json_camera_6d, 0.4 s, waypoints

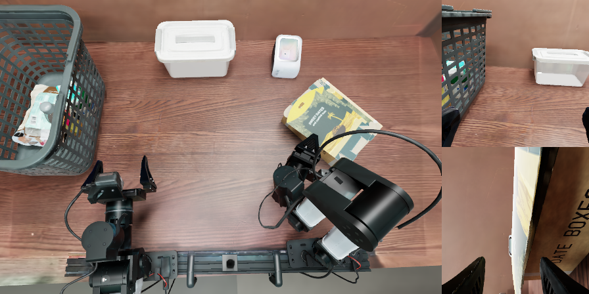R 254 -14 732, 50 -78 38, -2 42 91, 46. L -234 39 615, -10 -93 36, 99 -10 1, 99. Camera 792, 0 -33 -94
{"right": {"position": [0.254, -0.014, 0.732], "rotation": [0.867, 0.459, -0.193, -0.021, 0.422, 0.906], "gripper": 0.046}, "left": {"position": [-0.234, 0.039, 0.615], "rotation": [-0.026, -0.358, -0.933, 0.995, -0.101, 0.011], "gripper": 0.099}}

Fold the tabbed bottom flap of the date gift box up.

{"right": {"position": [0.259, -0.023, 0.734], "rotation": [0.793, 0.572, -0.211, -0.034, 0.387, 0.921], "gripper": 0.042}, "left": {"position": [-0.234, 0.039, 0.615], "rotation": [-0.026, -0.358, -0.934, 0.995, -0.101, 0.011], "gripper": 0.099}}
